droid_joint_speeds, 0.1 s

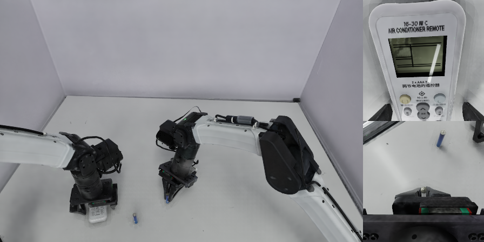R joints 52 143 120 -67 -29 89, 228 33 33, -39 31 -87, 60 80 2, 9. L joints -40 94 48 -44 0 -53, 194 238 18, -1 1 -100, 21 -98 -1, 76. Camera -165 1 671, 76 0 -66, 1 -100 2

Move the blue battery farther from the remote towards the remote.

[0.00, -0.01, -0.01, 0.01, 0.02, 0.01, 0.97, 0.00, 0.00, 0.00, 0.00, 0.00, 0.00, 0.19]
